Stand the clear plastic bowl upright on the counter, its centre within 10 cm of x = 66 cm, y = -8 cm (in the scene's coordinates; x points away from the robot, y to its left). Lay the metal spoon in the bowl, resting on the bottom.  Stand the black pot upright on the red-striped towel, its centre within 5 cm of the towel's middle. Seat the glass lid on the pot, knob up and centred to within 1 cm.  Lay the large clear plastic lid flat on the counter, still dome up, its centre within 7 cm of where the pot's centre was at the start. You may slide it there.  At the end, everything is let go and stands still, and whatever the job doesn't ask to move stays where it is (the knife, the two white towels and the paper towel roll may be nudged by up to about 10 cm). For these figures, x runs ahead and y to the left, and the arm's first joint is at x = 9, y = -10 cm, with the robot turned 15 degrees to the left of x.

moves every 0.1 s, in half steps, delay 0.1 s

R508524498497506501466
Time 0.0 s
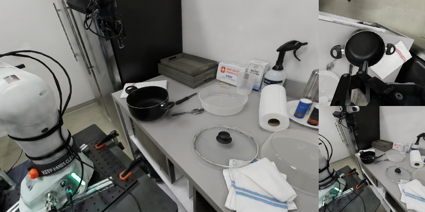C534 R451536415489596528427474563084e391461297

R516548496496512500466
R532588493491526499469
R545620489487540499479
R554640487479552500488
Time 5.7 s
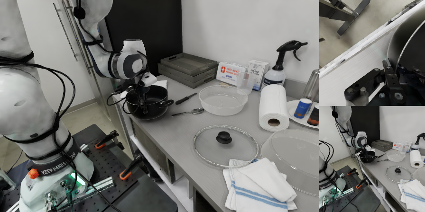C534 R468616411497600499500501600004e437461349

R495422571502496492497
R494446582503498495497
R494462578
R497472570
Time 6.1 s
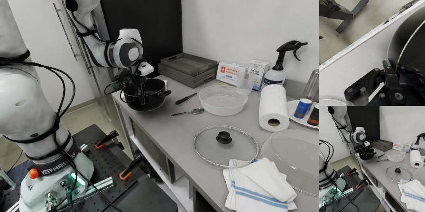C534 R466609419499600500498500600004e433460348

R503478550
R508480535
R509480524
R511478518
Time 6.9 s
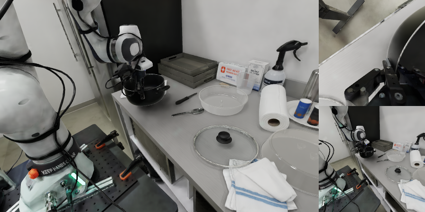C534 R466607427500600500499500600004e434460350

R502494492
R502496492
R499498495
R497500494
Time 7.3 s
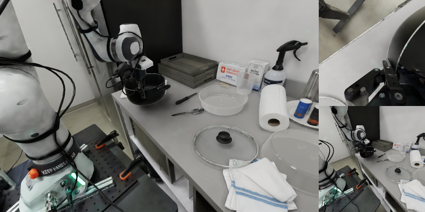C534 R467606426500600500499500600004e433460350

R496500495
R496502495
hold
hold
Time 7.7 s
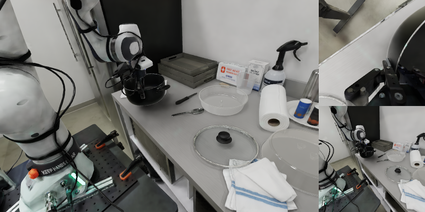C534 R466607425500600500499500600004e433460349

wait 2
R501500503
R497500526
R492498549
R484498590
R478500626
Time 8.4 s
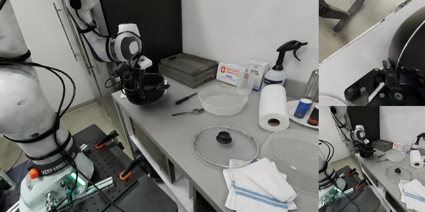C534 R466605429502600501498499600004e433461351

R472506652
R470514667
R472520667497502505497
R479524664495502504497
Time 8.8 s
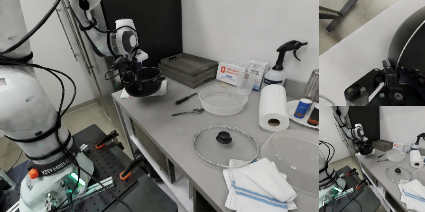C534 R460602449502600503498497600004e435464358

R484528650495502504497
R489530642494502503497
R493542628494502503497
R494552617494504503497
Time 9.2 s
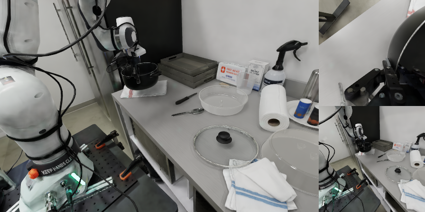C534 R456602469501600503497497600004e439472369

R498574591495504501497
R501590570493502500497
R504598544493502500497
R506598526493502500497
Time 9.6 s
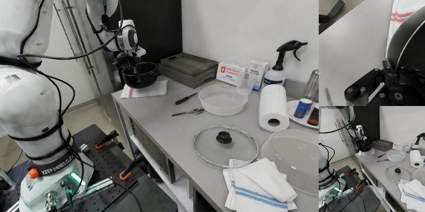C534 R454608480501600503498497600004e441480378

R507588516495502501497
R508576514
R508562514
R506554513
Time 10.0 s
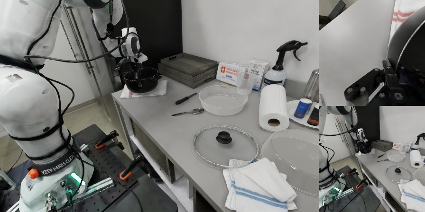C534 R455617480499600501498499600004e442485382

R505544512499502497540
R503538511499500497540
R500534507497500498540
R499540497494500499533
